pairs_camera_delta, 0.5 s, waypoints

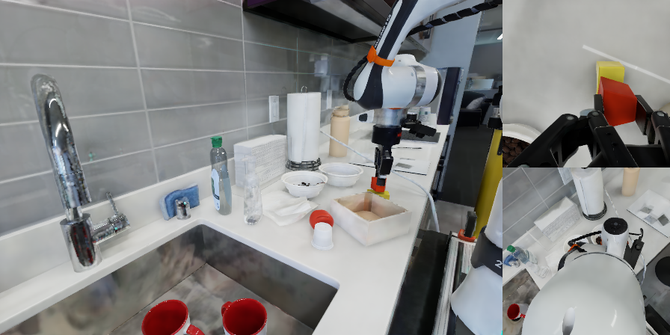R 395 38 740, 3 96 29, -31 29 -90, 31. Camera 353, -4 -95 -31

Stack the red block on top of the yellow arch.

position x=+0 y=+5 z=+4 rotation rx=+1.1 ry=-0.1 rz=-0.3 grip=-31
